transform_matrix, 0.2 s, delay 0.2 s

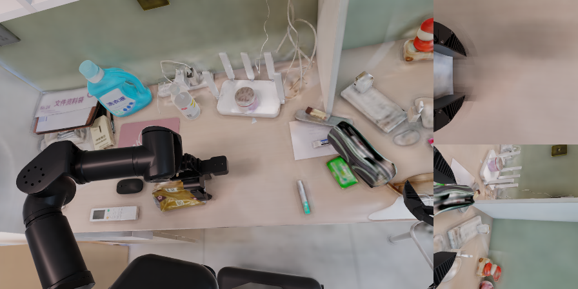R 375 -437 221, 89 38 -27, 40 -92 1, 94. L 357 138 15, -5 -4 -100, -98 -17 6, 59. Camera 160 -202 939, 34 31 -89, 11 -95 -29
right matrix: 0.241 0.396 0.886 0.375 0.111 -0.918 0.380 -0.437 0.964 0.007 -0.266 0.221; gripper: 0.094
left matrix: 0.175 -0.983 -0.051 0.357 -0.984 -0.173 -0.044 0.138 0.035 0.058 -0.998 0.015; gripper: 0.059

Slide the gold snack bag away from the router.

left matrix: 0.176 -0.983 -0.052 0.344 -0.984 -0.174 -0.043 0.181 0.034 0.058 -0.998 0.015; gripper: 0.058
